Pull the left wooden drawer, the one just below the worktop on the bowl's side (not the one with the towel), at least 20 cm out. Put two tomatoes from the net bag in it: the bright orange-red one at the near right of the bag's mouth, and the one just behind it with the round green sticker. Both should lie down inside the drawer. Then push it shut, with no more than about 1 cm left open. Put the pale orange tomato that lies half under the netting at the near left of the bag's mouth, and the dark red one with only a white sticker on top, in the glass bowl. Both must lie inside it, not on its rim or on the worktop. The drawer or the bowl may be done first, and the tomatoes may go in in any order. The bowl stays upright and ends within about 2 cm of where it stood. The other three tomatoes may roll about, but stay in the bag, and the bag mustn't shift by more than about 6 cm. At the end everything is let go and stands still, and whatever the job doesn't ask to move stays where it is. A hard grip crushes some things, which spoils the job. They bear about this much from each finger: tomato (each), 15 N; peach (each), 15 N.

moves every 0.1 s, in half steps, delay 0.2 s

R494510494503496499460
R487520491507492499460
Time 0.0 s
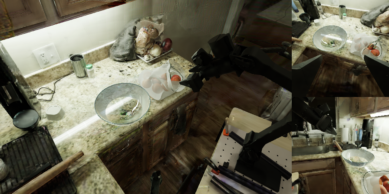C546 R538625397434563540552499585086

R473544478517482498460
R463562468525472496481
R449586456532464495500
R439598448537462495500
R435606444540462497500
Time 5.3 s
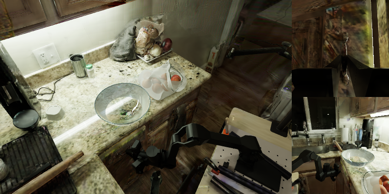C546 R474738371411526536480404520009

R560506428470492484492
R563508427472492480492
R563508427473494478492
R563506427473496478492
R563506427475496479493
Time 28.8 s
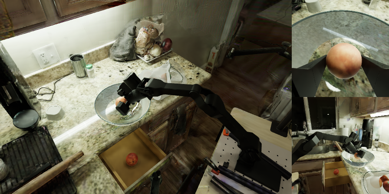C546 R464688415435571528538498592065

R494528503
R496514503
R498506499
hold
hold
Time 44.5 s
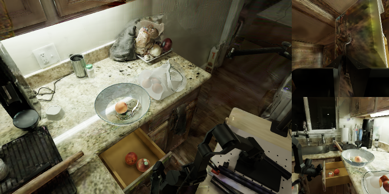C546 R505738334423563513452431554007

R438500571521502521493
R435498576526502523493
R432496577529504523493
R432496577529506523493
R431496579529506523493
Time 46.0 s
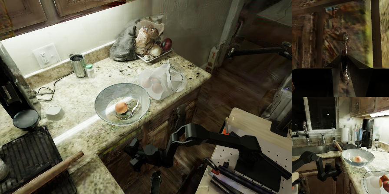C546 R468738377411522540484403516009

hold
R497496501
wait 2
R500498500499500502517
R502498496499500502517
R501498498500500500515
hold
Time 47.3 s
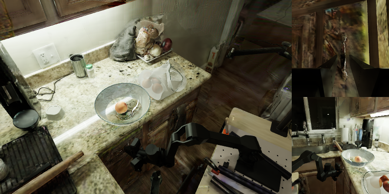C546 R473736375411521540484403516024

R560412474463496505500
R546386482450498507500
R539378483448498503500
R540374490443502503500
R544376499442504502500
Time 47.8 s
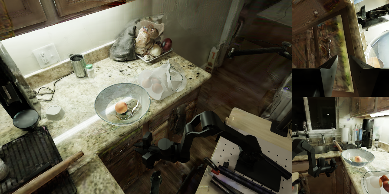C546 R485711369409527532489411544024

R554386518439512503540
R561396538436518501540
R567418557437526502535
R570434573440532501513
R572452585445538504500
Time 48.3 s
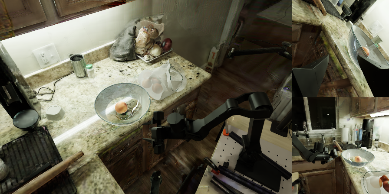C546 R498682375412540526501446584070

R575462596447542505500
R572468597449542506500
R573472600450544507500
R567476601451546510500
R564480604452548512500
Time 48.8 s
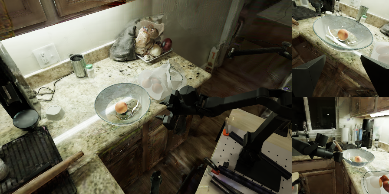C546 R516672399422550537536489592073

R555484603453548515500
R549490602455546516500
R539500604454544518500
R532508607451544519500
R521516610450542520500
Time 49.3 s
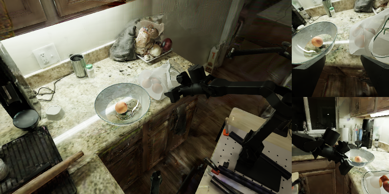C546 R528667425432557546569529566073

R515522613451542523500
R508532618452540524500
R506540622451540523500
R501544606469524515500
R499548589488510505500
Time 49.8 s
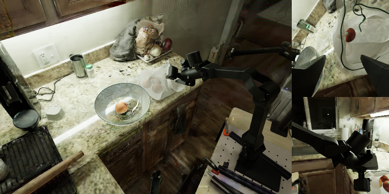C546 R531674455438564545576562518073

R496540557
R497526535
R498512512
R498506504
R501506498
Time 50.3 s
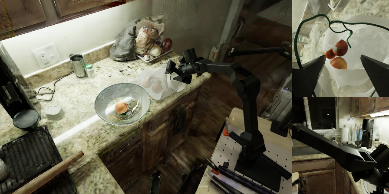C546 R531681468438565544576565511073

R503504499
R501504498
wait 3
R496504500500504496500
R488504500501506489500
R470510500505512475500
R457514499509518464500
R450518500513522455500
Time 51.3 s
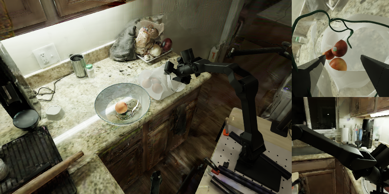C546 R528683468445569547581558509073

R448520503516522454500
R457526513514516467500
R466534520510510478500
R479536530505504491500
R485536531
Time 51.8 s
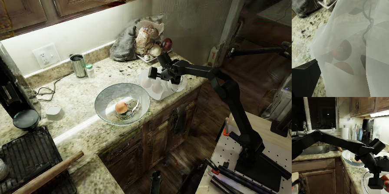C546 R516689470476576561596528502073

R490528526
R494524524
R495518518500500500494
R492514514500500500494
R498510508500500500487
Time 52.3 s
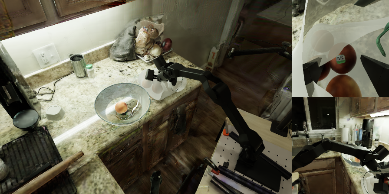C546 R514697476478576562596527501068

R500506504500500500490
R499504502500500500495
hold
hold
hold
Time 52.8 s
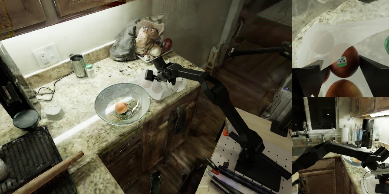C546 R514698477478575562596527501057

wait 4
R501488498
R501474498
R499454497503494499500
R500434500505488498500
R499428497509474496500
R499432497511462492500
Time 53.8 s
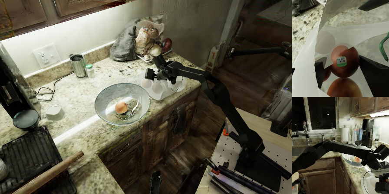C546 R514691477477575561596526505057

R496444491509458487500
R490454485508458486500
R478456470510452485500
R469452460514446487500
R461456446516442488500
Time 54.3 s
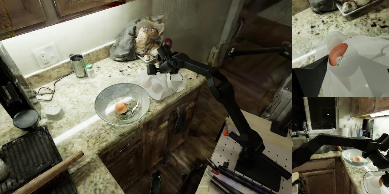C546 R512679474463575555590515540057

R454460438516438488500
R458468443516446491500
R466474454517454494500
R477482471513470498500
R487488482510480499500
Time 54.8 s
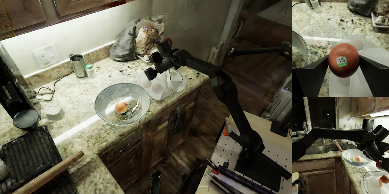C546 R503671460445572542562501579057

R493490492504492500500
R499496497
R500494500
hold
R500494500
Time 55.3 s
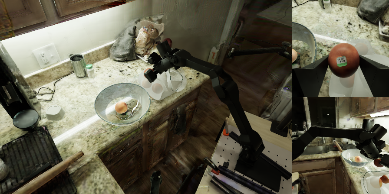C546 R501670458442571540554498584057

R500496500
R500496500
hold
hold
R495496488500498500500
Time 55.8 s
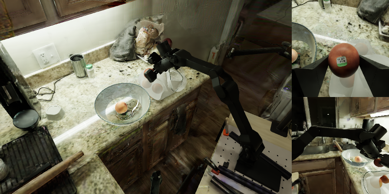C546 R501669458442571540554498584057

R490498476497496501500
R479498447494492499500
R472496427492488498500
R462494399490484497500
R455494384487482495500
R451496373488480493500
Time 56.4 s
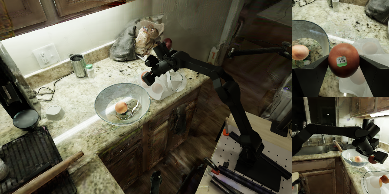C546 R496668444440573532548501588057

R451494373488480493500
R452498375488480493500
R451502377488478493500
R451524398489482491500
R454542418489486491500
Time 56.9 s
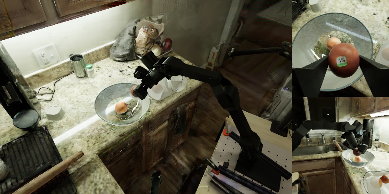C546 R484667413440579514532508594057

R462566454490494492500
R467580477490498492500
R476574494494500494500
R481560497496500495500
R486546501
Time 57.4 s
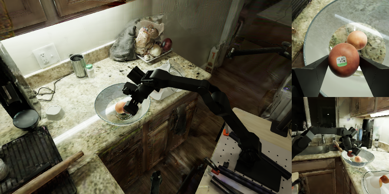C546 R475682401446584504528514595057

R488538500
R492530502
R493528501
R497516501
R500508500
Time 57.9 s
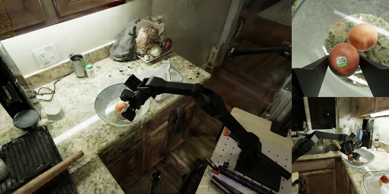C546 R473691401446584503528514595057

hold
hold
hold
R498502499500500500514
R501504503500500500514
R504488497500500500507
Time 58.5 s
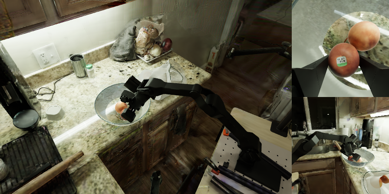C546 R472692402446584503528514595064

R507474495
R528442495503502499500
R545418493506504501500
R576404494513508501500
R598404497520512502500
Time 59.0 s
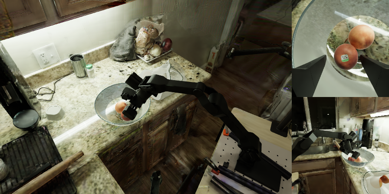C546 R477681400445584505528513595070

R598414497518514501500
R584420496517512502500
R558448498512508500500
R538470498507504499500
R518488501
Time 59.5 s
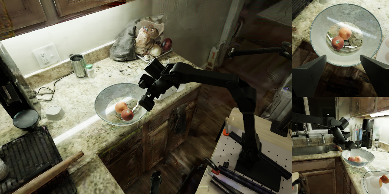C546 R497659400445581522537499593070

R504498500
hold
hold
hold
hold
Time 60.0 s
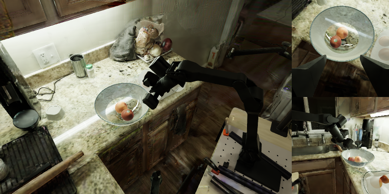C546 R499658400445580524538498593070

hold
hold
hold
hold
hold
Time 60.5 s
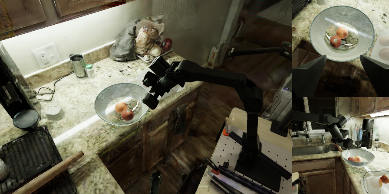C546 R499658400445580523538498593070

hold
hold
hold
hold
hold
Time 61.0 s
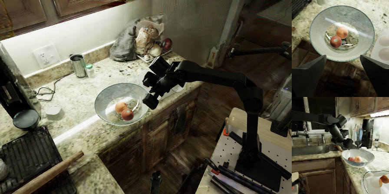C546 R499658400446581523538498593070

done
